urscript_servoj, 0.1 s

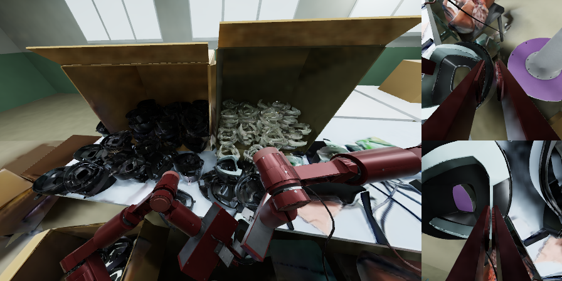R joints 40 75 -2 -114 85 92 47, 423 -140 808, 8 -5 -100, 78 -62 10, 1. L joints 11 90 -36 -102 114 -87 -121, 350 -64 800, -27 -64 -72, -74 62 -26, 12. Base. Camera 320 -1 1305, 74 2 -67, 1 -100 -2
servoj([0.7015, 1.3075, -0.0353, -1.9815, 1.4834, 1.6033, 0.8156]) # right
rq_move(251) # right
servoj([0.1954, 1.5696, -0.6248, -1.7781, 1.9934, -1.5271, -2.1035]) # left
rq_move(220) # left
set_base([0.000, 0.000, 0.0000])

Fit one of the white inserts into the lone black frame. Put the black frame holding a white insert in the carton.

servoj([0.6992, 1.3077, -0.0392, -1.9809, 1.4799, 1.5964, 0.8206]) # right
rq_move(255) # right
rq_move(255) # left
